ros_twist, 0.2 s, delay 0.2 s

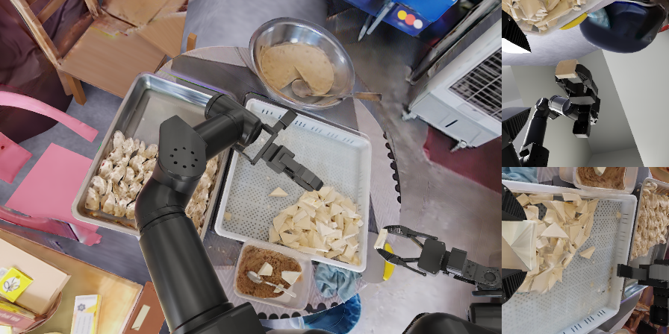R 367 -156 176, 23 75 -62, 96 -7 27, 48. L 426 67 203, -31 -95 0, -33 10 94, 62. Camera 67 346 913, 43 -12 -89, 28 -92 26

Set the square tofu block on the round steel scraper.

right_twist: {linear: {x: 0.009, y: -0.102, z: -0.047}, angular: {x: -0.69, y: 0.19, z: 0.02}}
right_gripper: {position: 0.045}
left_twist: {linear: {x: 0.000, y: 0.000, z: 0.000}, angular: {x: 0.00, y: 0.00, z: 0.00}}
left_gripper: {position: 0.063}
